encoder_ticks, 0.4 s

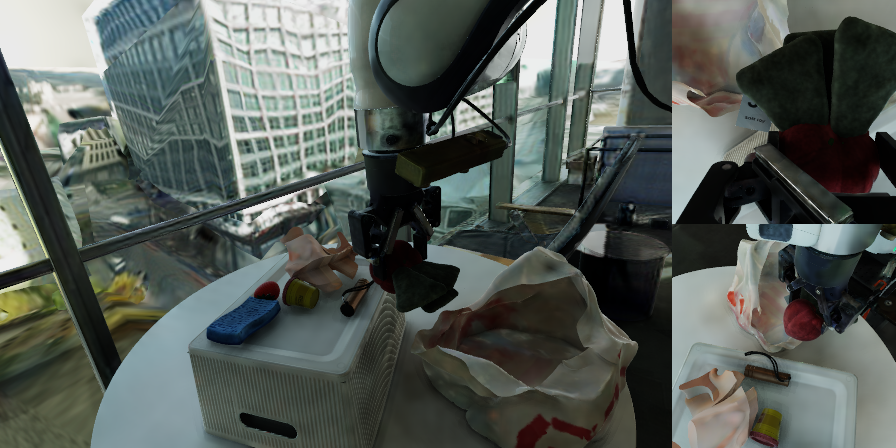R joints -24 1 41 -127 -5 129 19, 515 140 264, 4 -5 -100, 1 100 -5, 69. Camera 175 449 498, 80 -50 -34, -56 -82 -11
1772,2054,2509,601,1996,3513,2264,69

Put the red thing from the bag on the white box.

1807,2158,2532,701,1900,3484,2199,29
